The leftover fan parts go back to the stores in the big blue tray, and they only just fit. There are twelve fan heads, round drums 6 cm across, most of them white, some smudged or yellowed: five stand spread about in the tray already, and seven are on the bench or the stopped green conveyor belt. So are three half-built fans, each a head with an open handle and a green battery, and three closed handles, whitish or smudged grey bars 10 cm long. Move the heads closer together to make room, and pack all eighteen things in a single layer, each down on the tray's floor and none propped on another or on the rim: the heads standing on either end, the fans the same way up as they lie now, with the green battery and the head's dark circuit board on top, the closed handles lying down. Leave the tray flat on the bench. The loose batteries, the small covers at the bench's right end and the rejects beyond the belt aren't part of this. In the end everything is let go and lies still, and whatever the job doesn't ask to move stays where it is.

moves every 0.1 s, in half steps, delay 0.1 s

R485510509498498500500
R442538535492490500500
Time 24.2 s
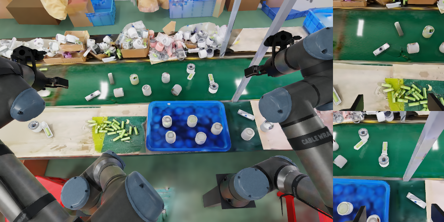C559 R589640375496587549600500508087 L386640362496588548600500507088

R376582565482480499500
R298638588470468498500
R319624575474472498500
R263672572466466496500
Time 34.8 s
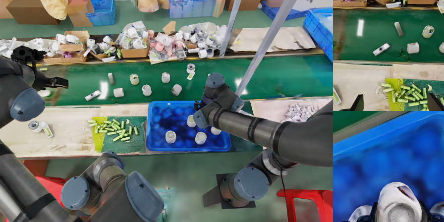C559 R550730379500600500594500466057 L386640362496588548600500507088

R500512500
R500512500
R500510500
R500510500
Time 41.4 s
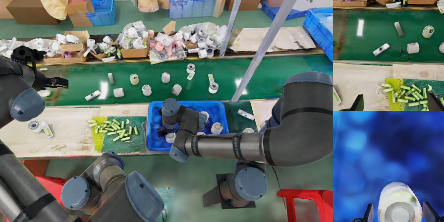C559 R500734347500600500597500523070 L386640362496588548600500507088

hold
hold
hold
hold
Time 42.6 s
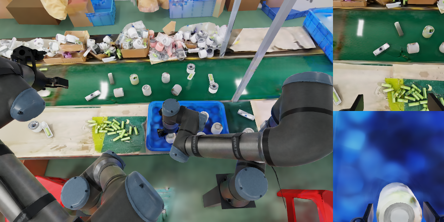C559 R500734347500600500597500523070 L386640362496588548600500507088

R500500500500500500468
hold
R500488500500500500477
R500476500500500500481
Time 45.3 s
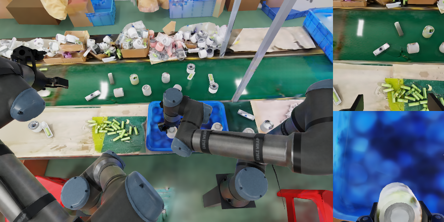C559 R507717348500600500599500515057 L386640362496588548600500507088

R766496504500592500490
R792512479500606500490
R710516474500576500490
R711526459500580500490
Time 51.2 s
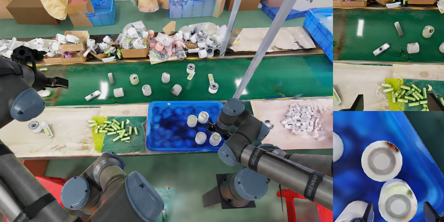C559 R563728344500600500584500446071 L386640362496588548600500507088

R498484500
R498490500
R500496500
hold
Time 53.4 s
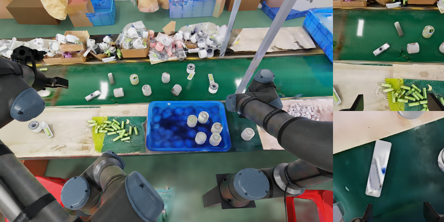C559 R610730385500600500462500408071 L386640362496588548600500507088

R565516518500534500500
R535508510500518500500
R518504505500508500500
R508502502
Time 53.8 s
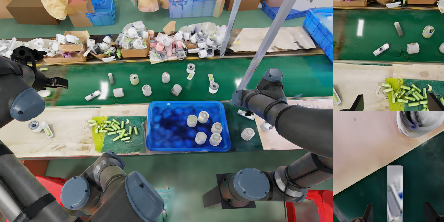C559 R618732387500600500449500414071 L386640362496588548600500507088

R504500500
hold
hold
hold
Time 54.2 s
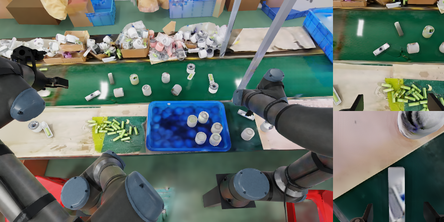C559 R619732387500600500448500414071 L386640362496588548600500507088

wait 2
R500508500
R500516500
R500522500
R500526498
R500528498
R500526496
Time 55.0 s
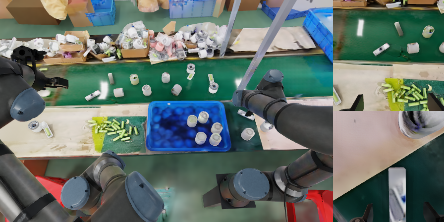C559 R619734387500600500449500414071 L386640362496588548600500507088

R500522498
R500522498
R500520498
R500518498
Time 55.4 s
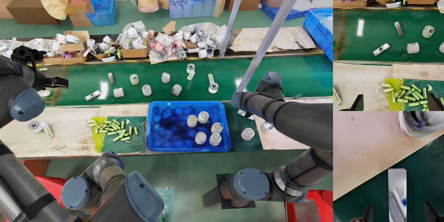C559 R619737387500600500449500414071 L386640362496588548600500507088

R500518498
R500516498
R500514498
R500514498
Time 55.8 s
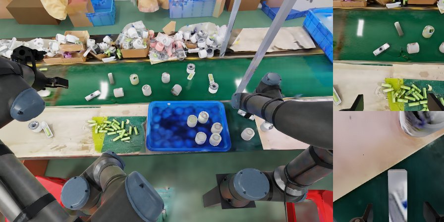C559 R619739387500600500449500414071 L386640362496588548600500507088

R500512498
R500512498
R500512498
R500512498
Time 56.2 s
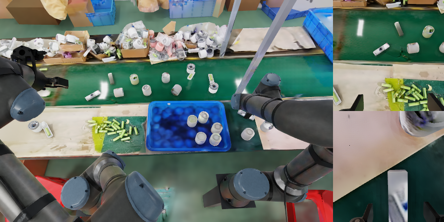C559 R619740387500600500449500414071 L386640362496588548600500507088

R500510500
R500510500
R500510500
R500510498
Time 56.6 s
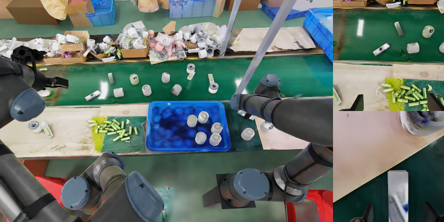C559 R619741387500600500449500414071 L386640362496588548600500507088

R500512498
R500510498
R500508498
R500506498
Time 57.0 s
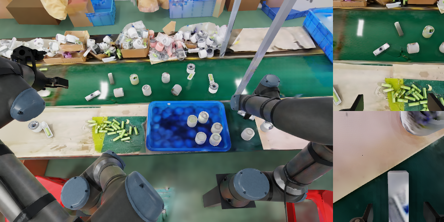C559 R619742387500600500449500414071 L386640362496588548600500507088

R500506498
R500504498
hold
hold
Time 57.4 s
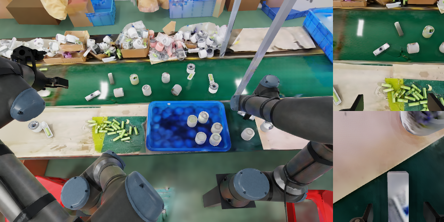C559 R619743387500600500449500414071 L386640362496588548600500507088

hold
R500498500500500500460
R500498502500500500460
R500498502500500500460
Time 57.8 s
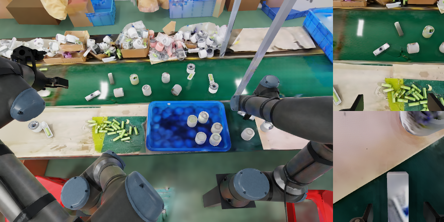C559 R619743387500600500449500414071 L386640362496588548600500507088

hold
R500498502502500500460
R500498502502500500463
R500498500502500500478
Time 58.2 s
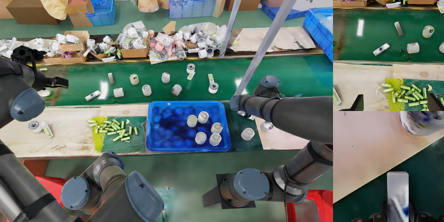C559 R619743387500600500449500414031 L386640362496588548600500507088

R500498500500500500479
R500486498500500500482
R500476498500500500483
R500464500500500500483
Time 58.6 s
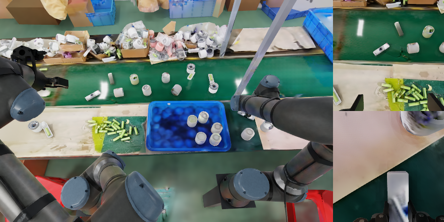C559 R619742387500600500449500414027 L386640362496588548600500507088

R500456500
R500452500
R500450500
R500450500
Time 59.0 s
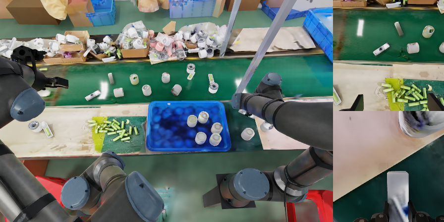C559 R619736387500600501449501414027 L386640362496588548600500507088

R500460500
R500472502
R500484502
R500492502
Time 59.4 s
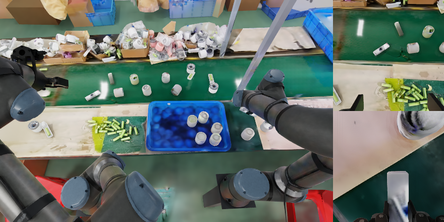C559 R619732387500600501449501414027 L386640362496588548600500507088

hold
hold
hold
hold
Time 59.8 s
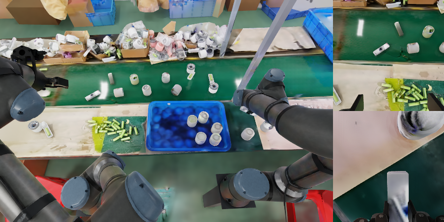C559 R619731387500600500449501414027 L386640362496588548600500507088

hold
R479494491500496500490
R426476466500484500490
R366460428500470500490
R322450389500458500490
R314454367500454500490
R345466375498458500490
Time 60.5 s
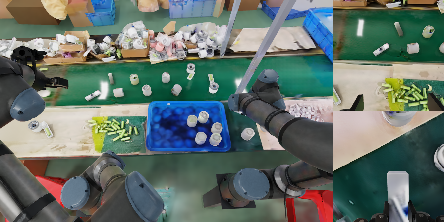C559 R602726378500600501460501408027 L386640362496588548600500507088

R395480406498470500490
R439492440498482500490
R470498466500490500490
R485500483
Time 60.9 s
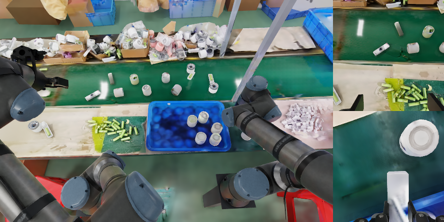C559 R590723368500600500471500404027 L386640362496588548600500507088

R492502492
R496502494
hold
hold
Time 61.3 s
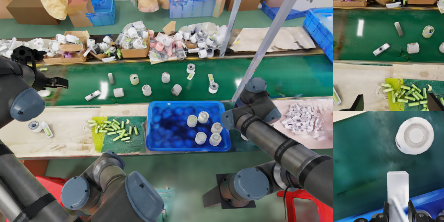C559 R589724367500600500472501404027 L386640362496588548600500507088

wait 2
R474496537500490500490
R407492607500470500490
R334494670500450500490
R344496655500454500490
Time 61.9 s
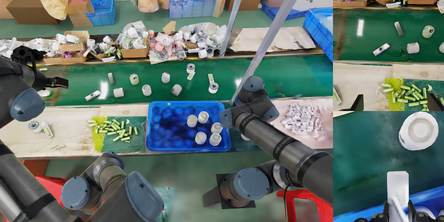C559 R583723373500600501479501402027 L386640362496588548600500507088

R341504647500456500490
R388506597500470500490
R426506562500480500490
R458504534500490500490
